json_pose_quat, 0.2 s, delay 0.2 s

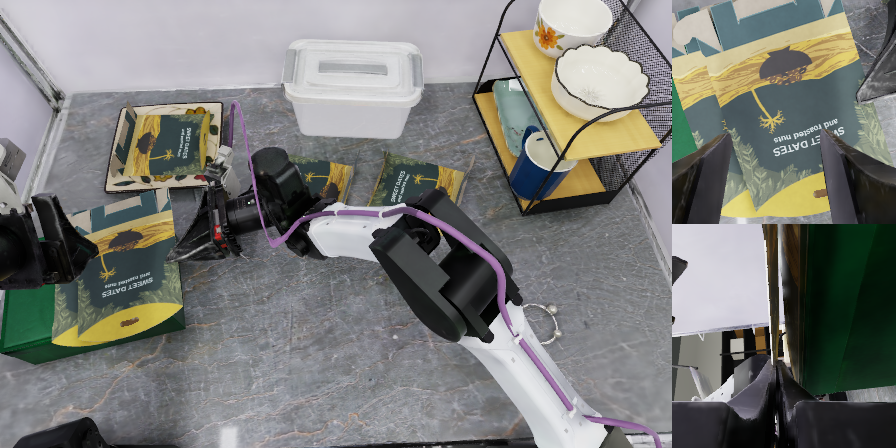R 285 232 108, -23 97 -10, -2 -11 -99, 2. L 247 335 202, 75 -8 -66, -1 -99 11, 56. Camera -2 -8 707, 49 1 -87, 0 -100 -1
{"right": {"position": [0.285, 0.232, 0.108], "rotation": [0.664, -0.739, -0.070, 0.091], "gripper": 0.002}, "left": {"position": [0.247, 0.335, 0.202], "rotation": [0.050, 0.910, 0.017, 0.410], "gripper": 0.056}}

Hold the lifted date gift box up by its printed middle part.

{"right": {"position": [0.284, 0.174, 0.138], "rotation": [0.681, -0.727, -0.058, 0.065], "gripper": 0.000}, "left": {"position": [0.282, 0.296, 0.208], "rotation": [0.177, 0.882, 0.044, 0.435]}}
